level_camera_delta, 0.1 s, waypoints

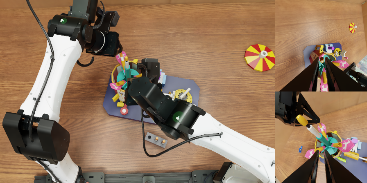R -19 659 265, -42 60 69, 89 42 18, 14. L -65 658 376, 47 84 26, 88 -40 -28, 17. Camera 886, 0 94 33, 100 0 0

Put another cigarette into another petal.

R505505493499499500501 L495493499500502500501
